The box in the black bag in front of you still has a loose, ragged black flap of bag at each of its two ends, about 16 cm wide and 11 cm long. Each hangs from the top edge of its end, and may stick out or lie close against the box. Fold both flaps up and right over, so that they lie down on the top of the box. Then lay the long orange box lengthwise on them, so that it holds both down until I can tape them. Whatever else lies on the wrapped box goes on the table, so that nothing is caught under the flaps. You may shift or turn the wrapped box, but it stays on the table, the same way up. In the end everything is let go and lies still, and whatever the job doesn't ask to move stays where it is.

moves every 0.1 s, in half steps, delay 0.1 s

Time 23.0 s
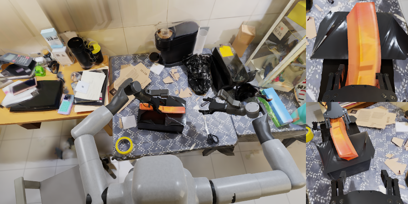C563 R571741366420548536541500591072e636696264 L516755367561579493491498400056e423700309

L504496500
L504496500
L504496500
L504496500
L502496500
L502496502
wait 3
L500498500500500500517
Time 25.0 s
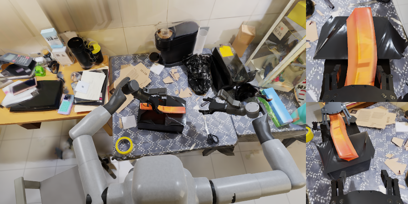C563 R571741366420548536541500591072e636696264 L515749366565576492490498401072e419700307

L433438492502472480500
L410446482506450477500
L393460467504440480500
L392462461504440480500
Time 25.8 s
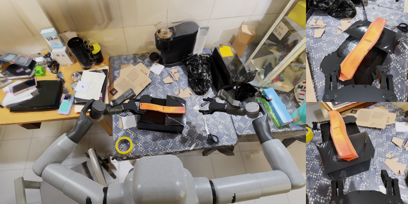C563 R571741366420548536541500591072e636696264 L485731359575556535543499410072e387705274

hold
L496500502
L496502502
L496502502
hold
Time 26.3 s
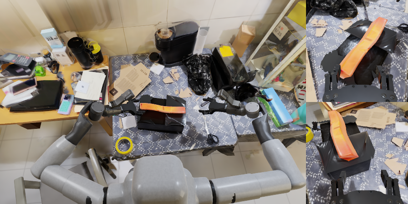C563 R571741366420548536541500591072e636696264 L485731359575556535543499410072e386705272

hold
hold
hold
hold
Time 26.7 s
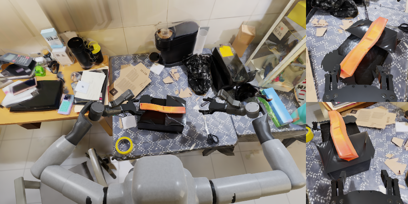C563 R571741366420548536541500591072e636696264 L485731359575556536544499410072e386705272

hold
hold
hold
hold
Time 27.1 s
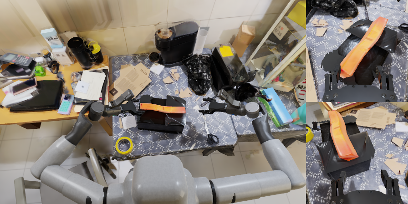C563 R571741366420548536541500591072e636696264 L485731359575556536544499410072e386705272

hold
hold
hold
hold
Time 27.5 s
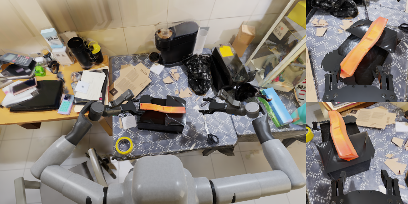C563 R571741366420548536541500591072e636696264 L485731359575556536544499410072e386705272

done
